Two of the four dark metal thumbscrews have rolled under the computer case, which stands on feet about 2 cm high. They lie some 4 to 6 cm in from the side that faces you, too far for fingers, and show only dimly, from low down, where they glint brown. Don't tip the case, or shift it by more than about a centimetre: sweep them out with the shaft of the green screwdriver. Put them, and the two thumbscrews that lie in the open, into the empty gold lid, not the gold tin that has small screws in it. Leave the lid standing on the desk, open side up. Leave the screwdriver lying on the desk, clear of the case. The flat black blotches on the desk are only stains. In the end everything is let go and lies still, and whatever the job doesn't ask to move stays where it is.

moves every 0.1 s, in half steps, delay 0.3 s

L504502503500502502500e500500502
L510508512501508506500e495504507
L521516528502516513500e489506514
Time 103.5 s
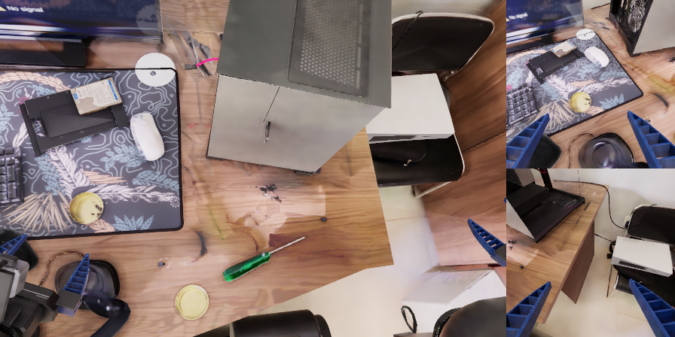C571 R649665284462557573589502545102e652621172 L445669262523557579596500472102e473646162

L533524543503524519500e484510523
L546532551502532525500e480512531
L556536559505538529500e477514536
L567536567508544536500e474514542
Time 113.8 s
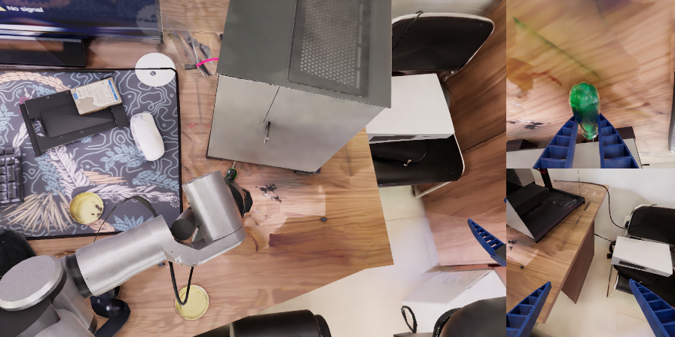C571 R649665284462557573589502545102e652621172 L520712302513592537407499535023e456638240

L514498515507532507490
L510498512507536507490
L496498513506536509490
L492498513508534510490
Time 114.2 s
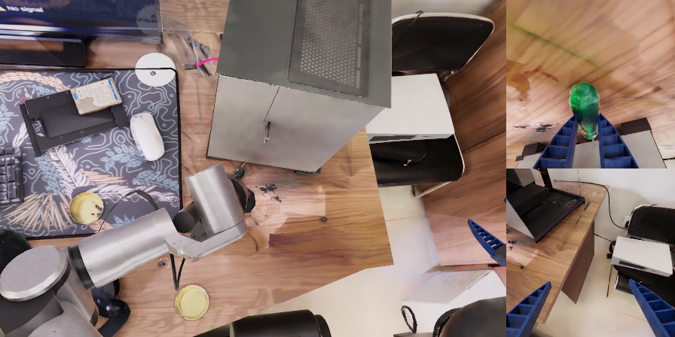C571 R649665284462557573589502545102e652621172 L523712303517592536415495553023e457636243

L491498515509534508490
L494498513509536508490
L491498517509536508490
L493498515509536506490
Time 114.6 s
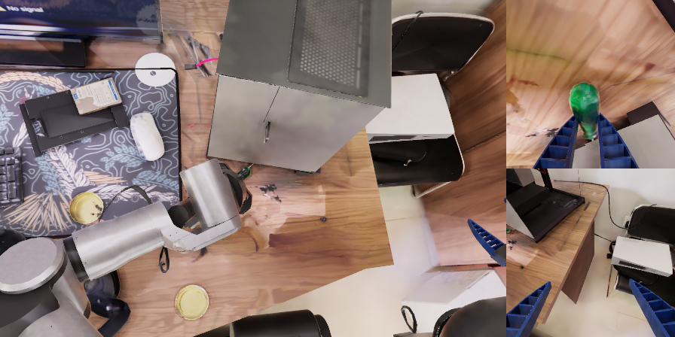C571 R649665284462557573589502545102e652621172 L524712305521591536433487573023e455632245

L492498519506534503490
L493498517502534500490
L493496517502530500490
L494498513502526500490
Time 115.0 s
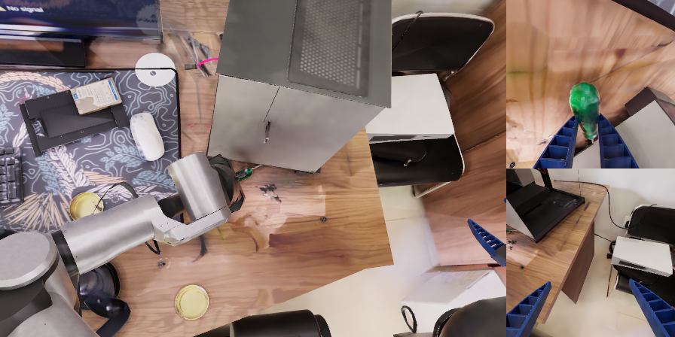C571 R649665284462557573589502545102e652621172 L523712307527590534457480588023e453628246

L499498504502522500490
L501498496500516500490
L503498486500512500490
L503496482502508500490
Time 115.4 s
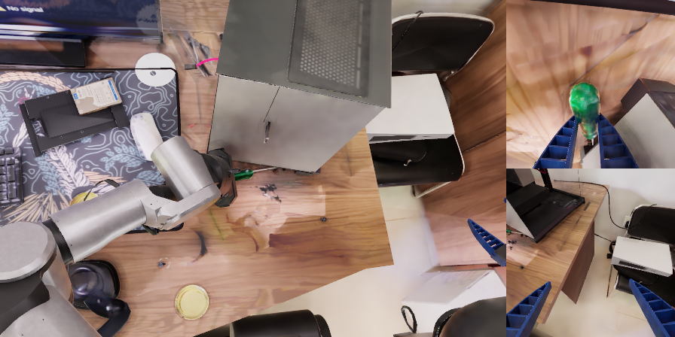C571 R649665284462557573589502545102e652621172 L522712309534590527477479595023e453624249

L506498477
L505500472
L503502472
L503502472
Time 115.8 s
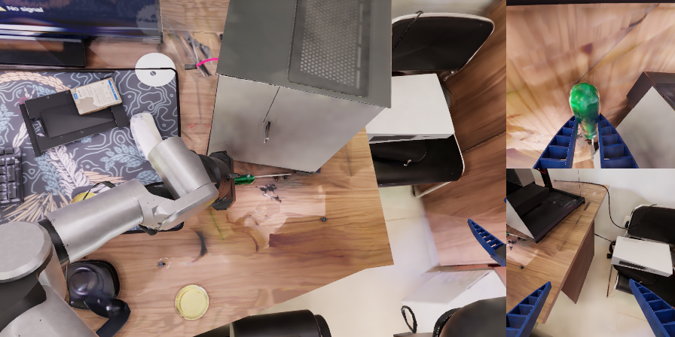C571 R649665284462557573589502545102e652621172 L523712306536590525485479597023e452623248

L503502470
L503500470
L503502470
L503502472
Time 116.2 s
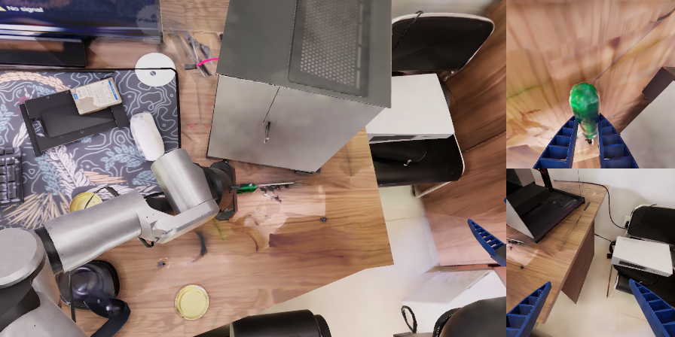C571 R649665284462557573589502545102e652621172 L524712300536590525485479597023e450623246

L501502482
L503500484
L501500482
L503502482
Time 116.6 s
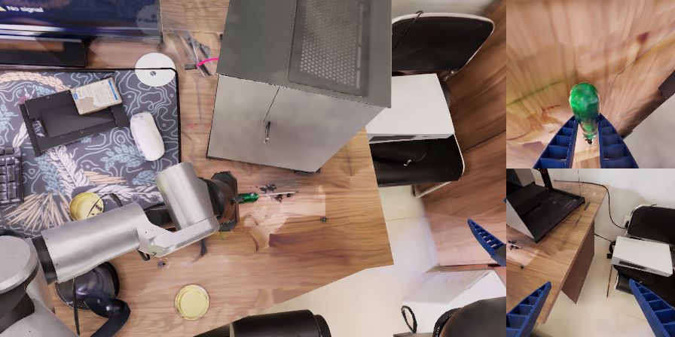C571 R649665284462557573589502545102e652621172 L525712295536590525485479597023e449624244

L501502484
L501500482
L501500482
L500502488
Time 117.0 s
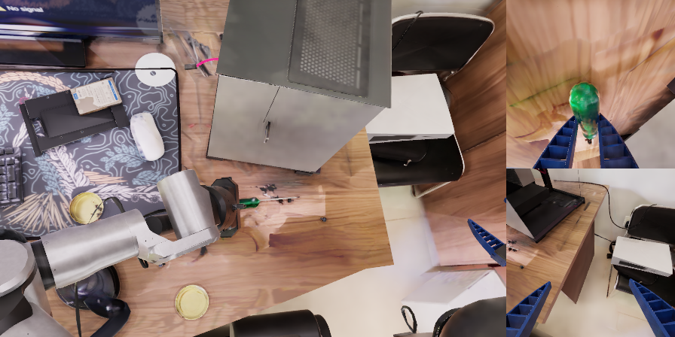C571 R649665284462557573589502545102e652621172 L526712291536590525485479597023e448624243

L498476498
L497450504
L500458510
L501484508
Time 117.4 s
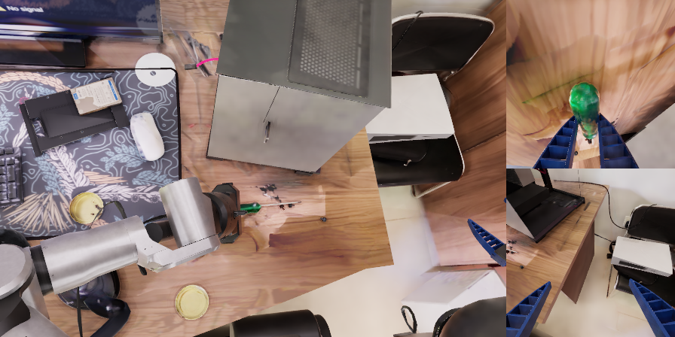C571 R649665284462557573589502545102e652621172 L526711288536590525485479597023e447624242

hold
hold
hold
hold
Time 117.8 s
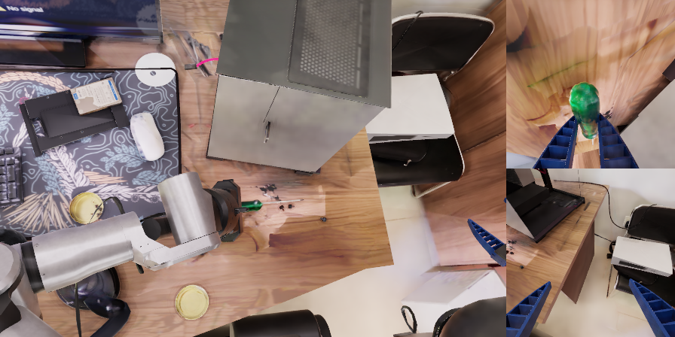C571 R649665284462557573589502545102e652621172 L526705289536590525485479597023e447622243

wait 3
L516504489496500499490e509506508
L560514458489500496490e528518523
L610520419481502492490e552532540
L634520388479506492490e571538547
L628516379479508492490e577534547
L601510390483510495490e568526539
L560504428490508498490e546516525
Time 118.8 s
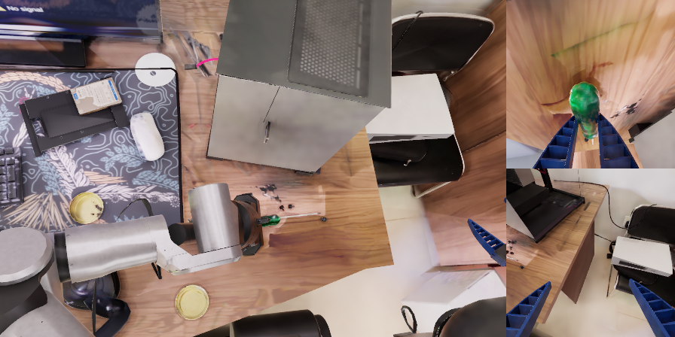C571 R649665284462557573589502545102e652621172 L541708278539591516484489598023e453625248

L524502468e521506510
L505500493
hold
hold
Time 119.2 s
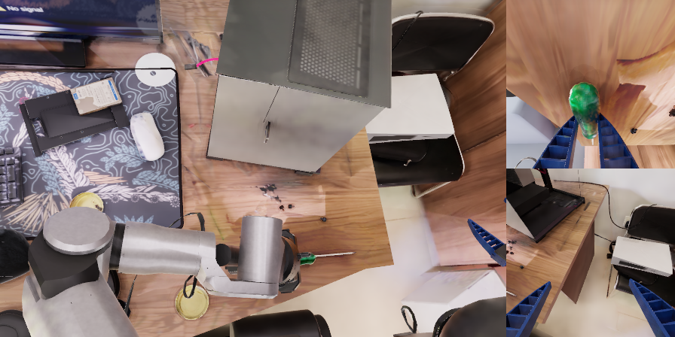C571 R649665284462557573589502545102e652621172 L558710260542591505488500599023e465630254

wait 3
L502506498
L500514500
L500514500
L498510498
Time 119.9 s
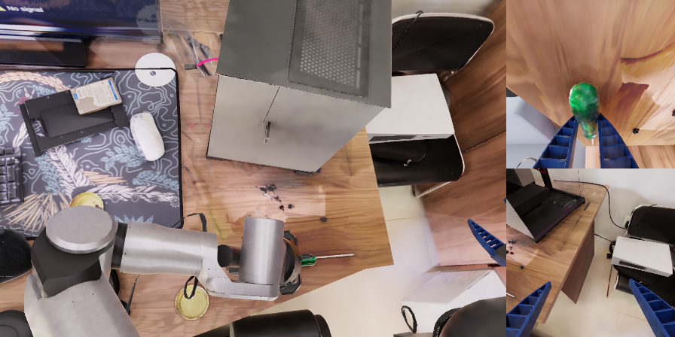C571 R649665284462557573589502545102e652621172 L559710260542591505488500599023e465630255

L500504498500500500520
L498504498500500500520
L500502498500500500516
L498502498
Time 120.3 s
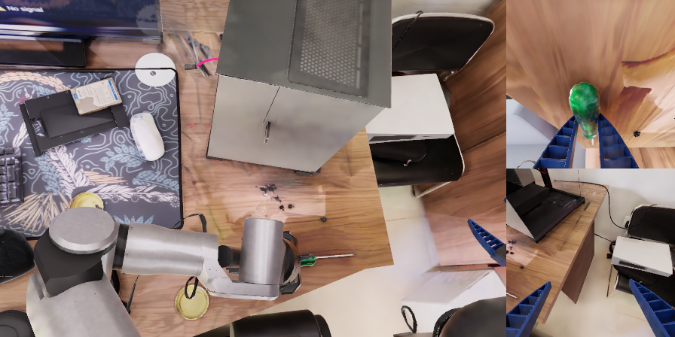C571 R649665284462557573589502545102e652621172 L559712260542591505488500599024e466631254

hold
hold
hold
L500452500
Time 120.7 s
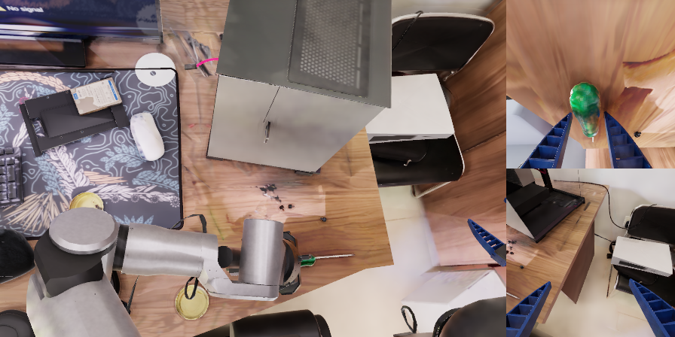C571 R649665284462557573589502545102e652621172 L559712259542591505488500599042e465630255

L500404500
L504426509
L502476509
hold
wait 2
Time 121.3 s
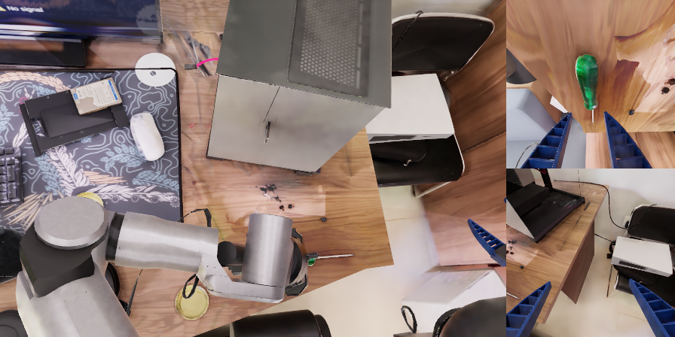C571 R649665284462557573589502545102e652621172 L559701259542590505488500599042e464625257

L498504512499494504500e507498505
L495516540496482509500e520498514
L490526575495468515500e535498521
L488530601494456519500e548496527
L487526607492448521500e557492531
L485518603492446521500e560490529
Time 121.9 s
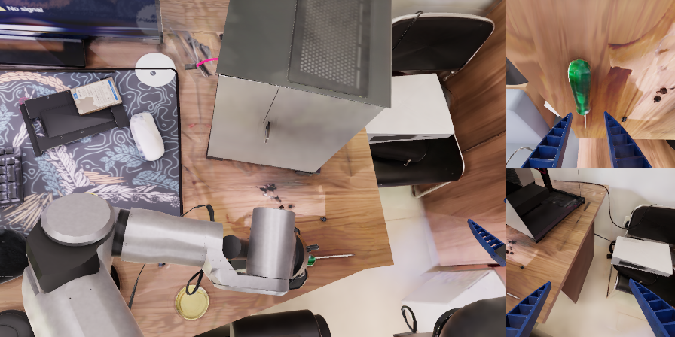C571 R649665284462557573589502545102e652621172 L557703265537593507479501598042e467625259

L490508590493450517500e557490525
L494502568496458511500e545490518
L497500540499474508500e528492511
L499500516499492504500e513496504
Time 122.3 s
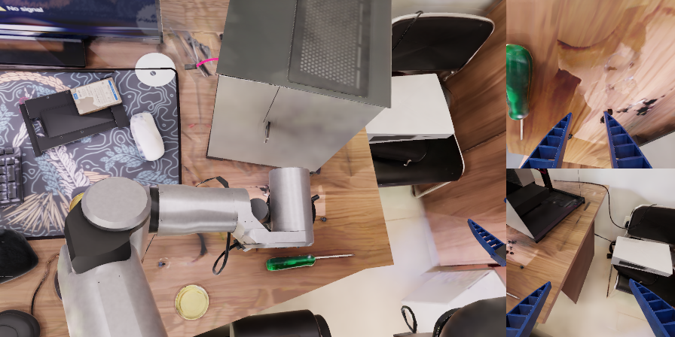C571 R649665284462557573589502545102e652621172 L554708285519598511444501583042e478624264

L501498504
hold
hold
hold
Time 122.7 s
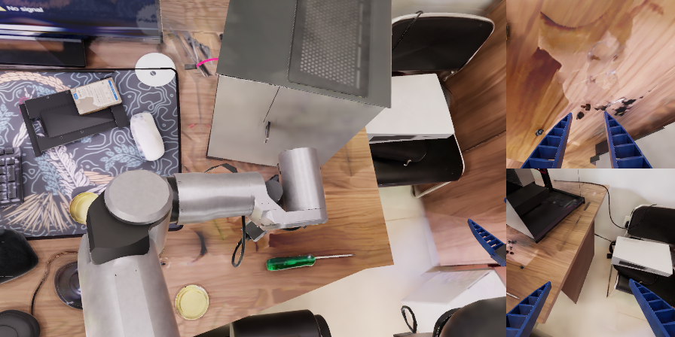C571 R649665284462557573589502545102e652621172 L553709292512599512432500573042e483623266

hold
L502502500500500500485
L502506498500500500485
L502508498500500500491
L503508496
L501508496
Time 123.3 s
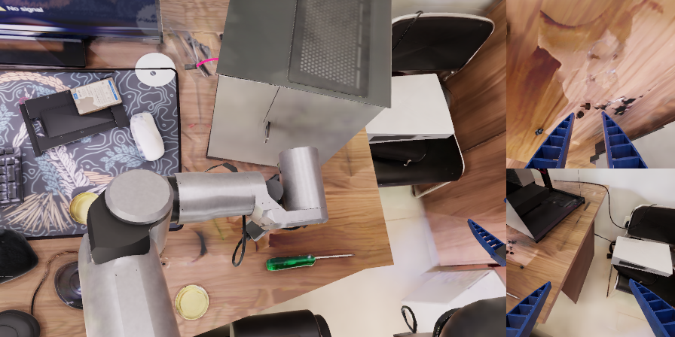C571 R649665284462557573589502545102e652621172 L553709292512599512432500573032e483623266

L501508496
L501510496
L503510494
L501510496e504494503
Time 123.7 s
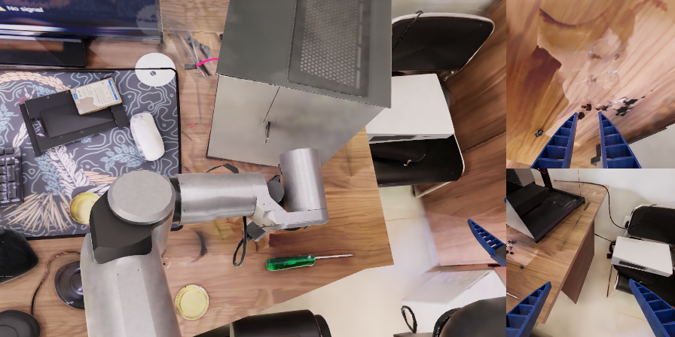C571 R649665284462557573589502545102e652621172 L554709292512598512432499573027e484623266

L501508496e501494504
L500506502
L500506502
L500508500
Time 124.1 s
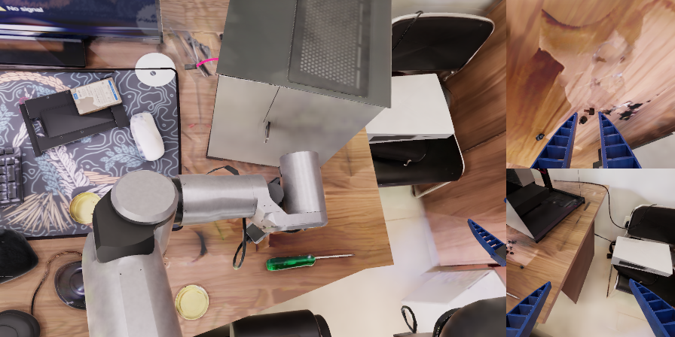C571 R649665284462557573589502545102e652621172 L554711291512599512432500573027e485623266

L500510498
L500510498
L500510498
L500508498
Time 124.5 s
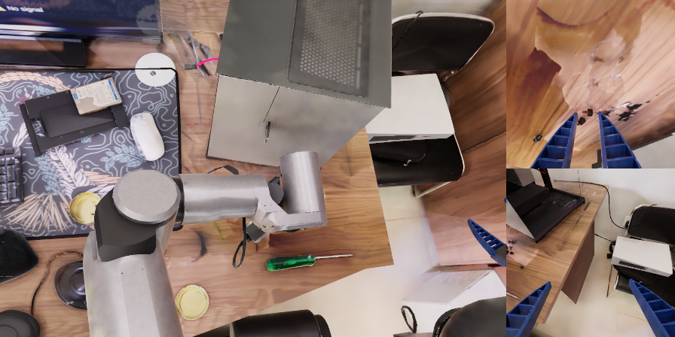C571 R649665284462557573589502545102e652621172 L554712292512598512432499573027e485623266

L499510496
L501510496
L500510498
L500510498
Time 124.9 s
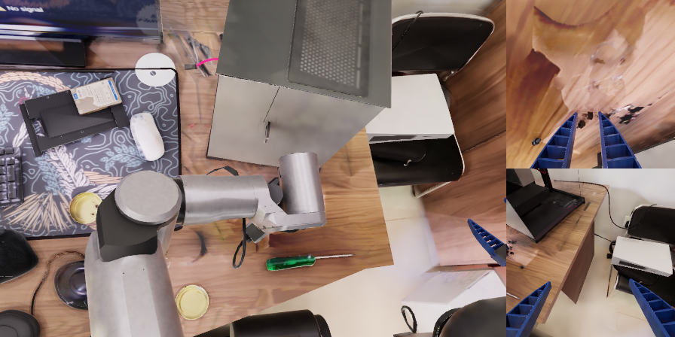C571 R649665284462557573589502545102e652621172 L554713292512598512432499573027e485624266

L498510498
L499512496
L500500500
L500500500
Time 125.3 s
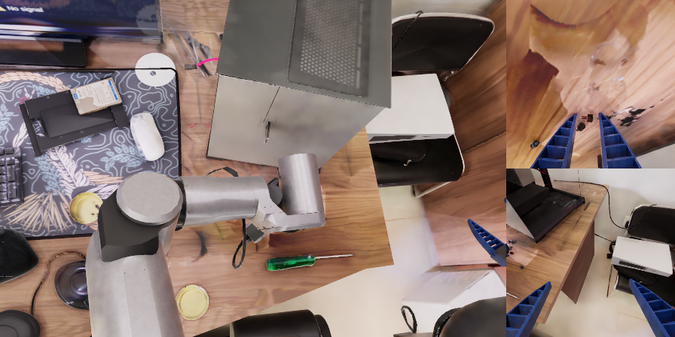C571 R649665284462557573589502545102e652621172 L554714292512598512432499573027e486624266

hold
hold
L500502500502500500474
L500502500502500500474
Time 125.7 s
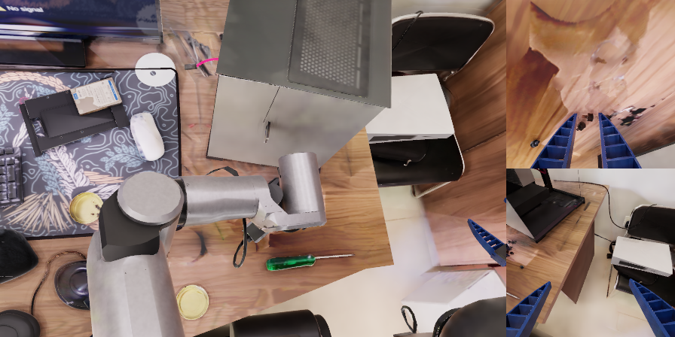C571 R649665284462557573589502545102e652621172 L555714292512598512432500573027e486624266

L501502496500500500488
L498500498
hold
hold
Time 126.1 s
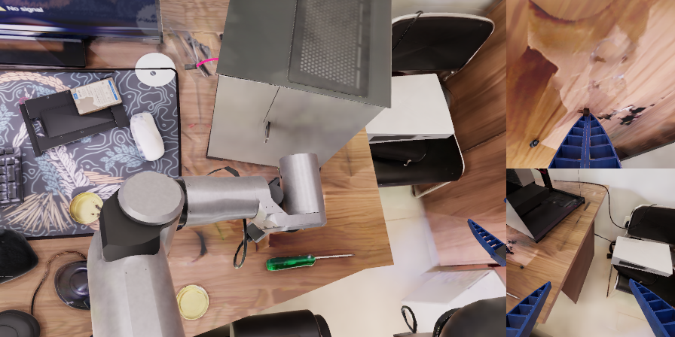C571 R649665284462557573589502545102e652621172 L555714292512598513432499573000e486624266

L491462492
L483424483
L493442495
L500480502
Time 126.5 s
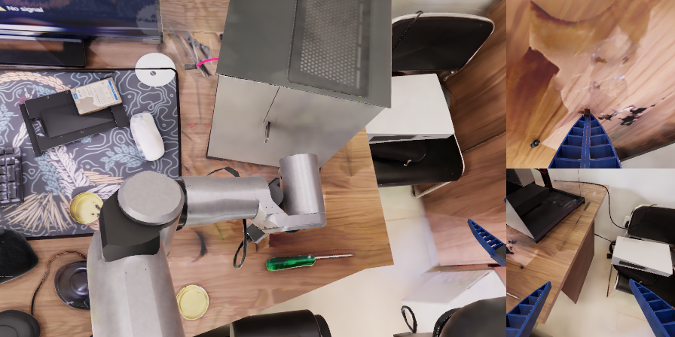C571 R649665284462557573589502545102e652621172 L554713291512599512432499573000e485624266

hold
hold
hold
hold
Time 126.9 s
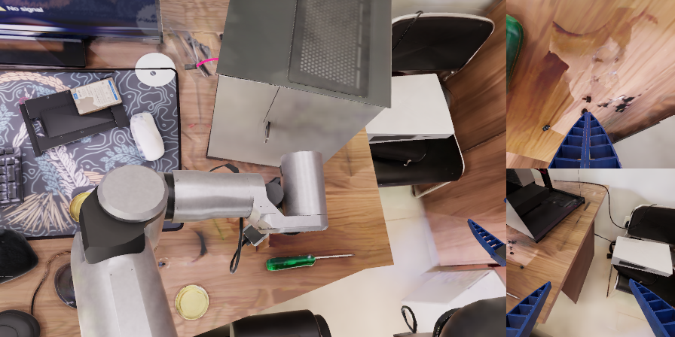C571 R649665284462557573589502545102e652621172 L552705290512598513432499573000e482620267

L502496502500500498524
L502492502500500500524
L502490500500502500516
L502490500
L500496500
Le499488504
Le501488504
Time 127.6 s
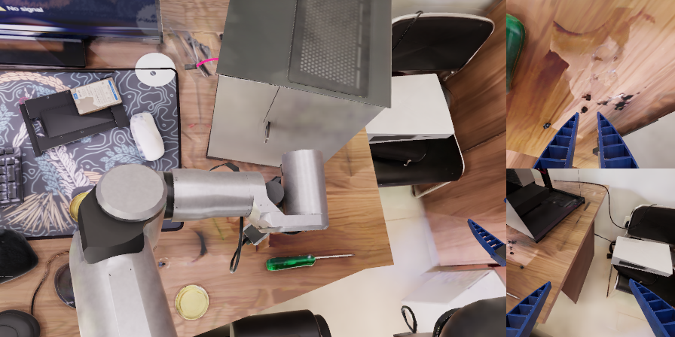C571 R649665284462557573589502545102e652621172 L553704290512598512432499573023e481619267

hold
hold
hold
hold
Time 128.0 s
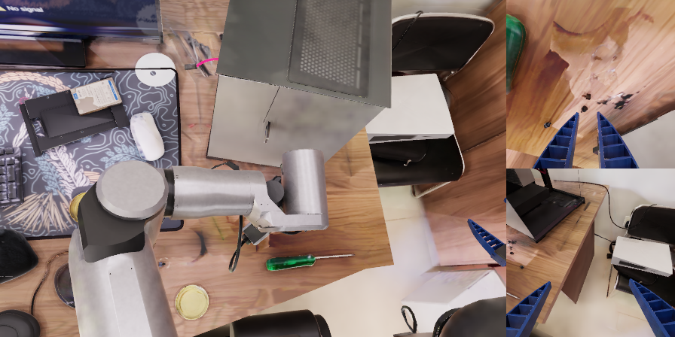C571 R649665284462557573589502545102e652621172 L552703290513598513432499574023e481617268

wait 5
L500498502500496500500e500500500
L500500502498490498500e500502500
L500502500496480497500e500504498
L500506500494470497500e502508498
L498508500492464497500e503510496
L498508500492458497500e501512496
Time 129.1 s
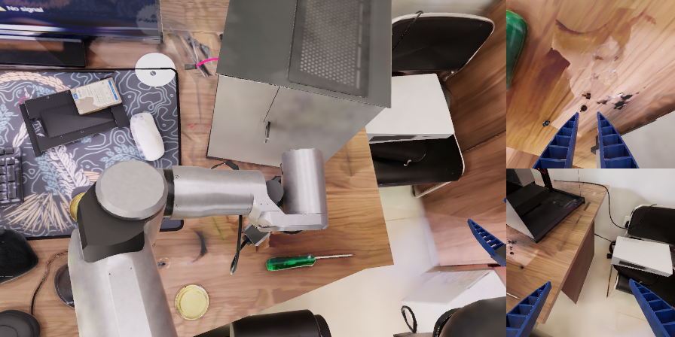C571 R649665284462557573589502545102e652621172 L552703290513598512428500570023e481618268

L498510498491452494500e501512496
L500510498491448494500e501512496
L498510500489446494500e503514494
L498510498489446496500e503514494
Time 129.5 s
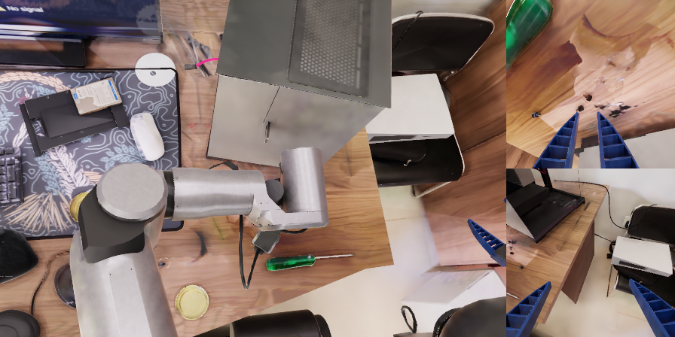C571 R649665284462557573589502545102e652621172 L552704290512599511412506546023e482619267

L496512497489446496500e503514494
L501510496491448496500e501514494
L498510498491450496500e501514494
L498510498491456496500e501512496
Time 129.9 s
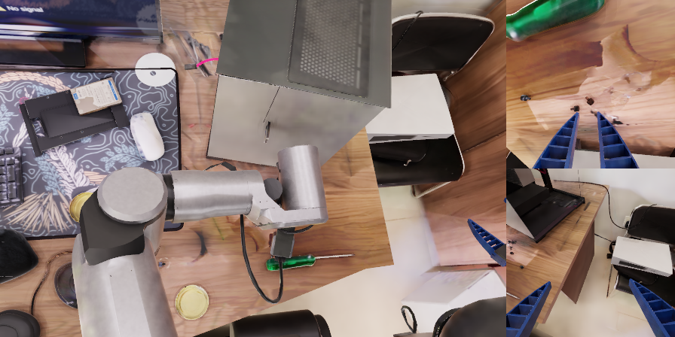C571 R649665284462557573589502545102e652621172 L552706290512599509401512507023e482621266

L496510499492462497500e501510496
L498508498494468499500e501508496
L498506498496476499500e503508496
L500504498496486499500e500506498
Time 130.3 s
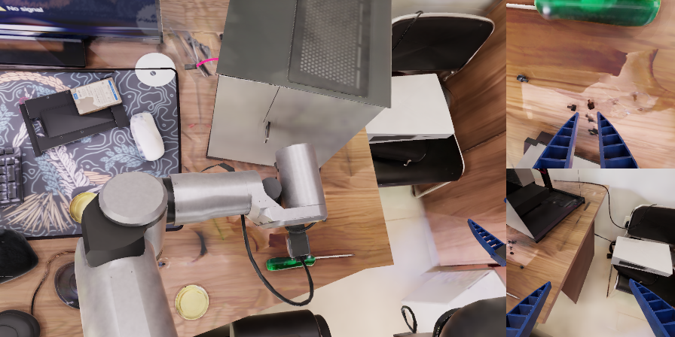C571 R649665284462557573589502545102e652621172 L552708290513599507405514472023e482623266

L498504498498494500500e500504498
hold
hold
hold
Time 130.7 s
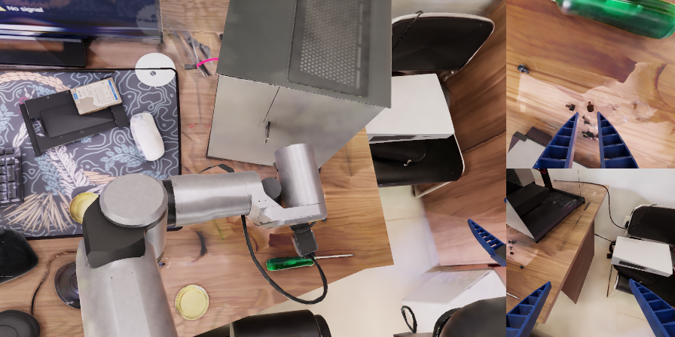C571 R649665284462557573589502545102e652621172 L552709290512599506410514459023e482625265

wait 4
L500510500
L502520500
L502524500
L502522500
L500516500e505494505
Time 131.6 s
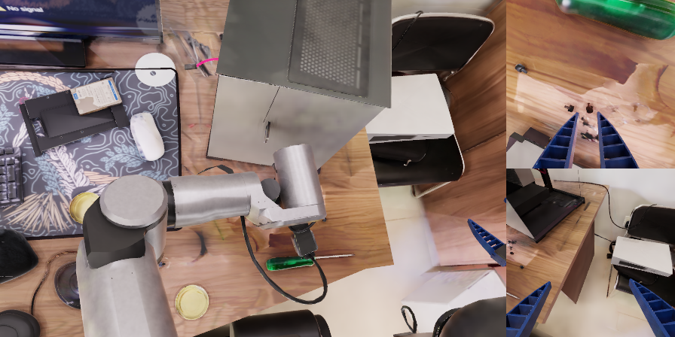C571 R649665284462557573589502545102e652621172 L551710290512599506410514458023e482625265

L500510498e503490507
L500504502500500500477
L498504502500500500477
L498502500500500500490
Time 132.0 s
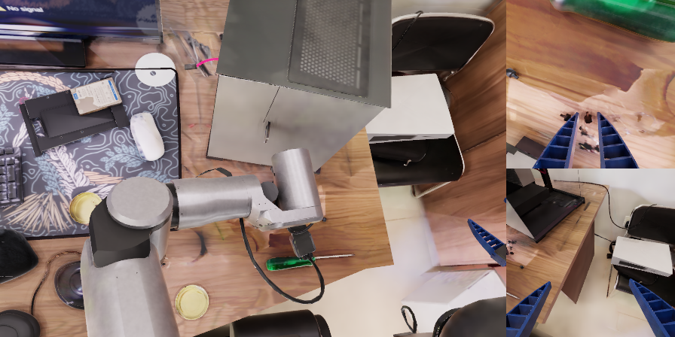C571 R649665284462557573589502545102e652621172 L552714289513599506410514458023e483626265

L498502500500500500492
L498502500500500502492
L498502500500500502492
L489464492
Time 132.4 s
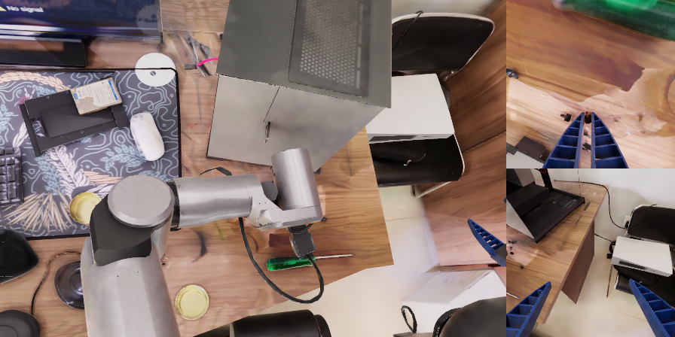C571 R649665284462557573589502545102e652621172 L552714290513599506410514458009e483625265

L481426482
L493440495
L502478502
hold
hold
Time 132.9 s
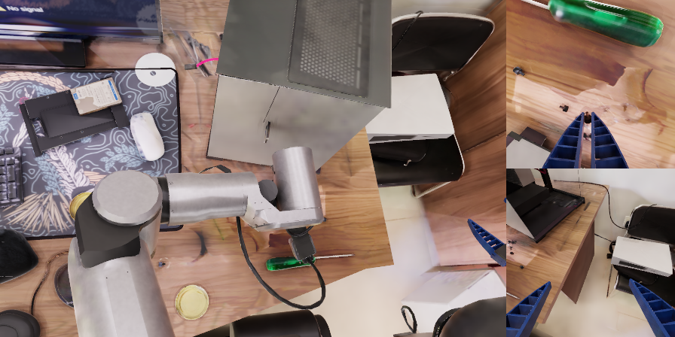C571 R649665284462557573589502545102e652621172 L549706287512599505410513457009e480622266

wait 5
L483504493498498502492e488498498
L441516469489492504492e459492489
L388528435476484510492e427486477
L350534399467476514492e405480462
L337528371461468515492e395472450
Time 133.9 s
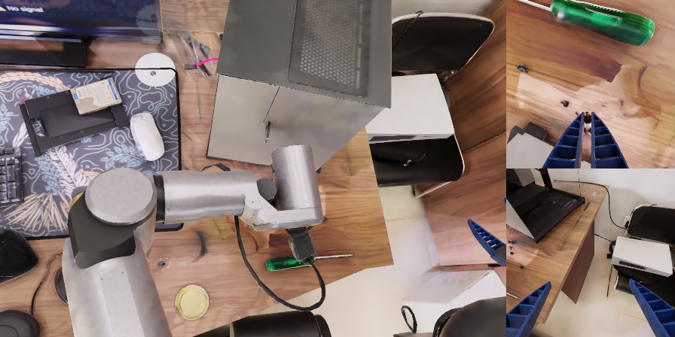C571 R649665284462557573589502545102e652621172 L547705286512599504411512456009e477620265

L342514351458466517492e397466441
L366498352461468515492e412466437
L403490373468472510492e431470445
L444490419479482504492e458478462
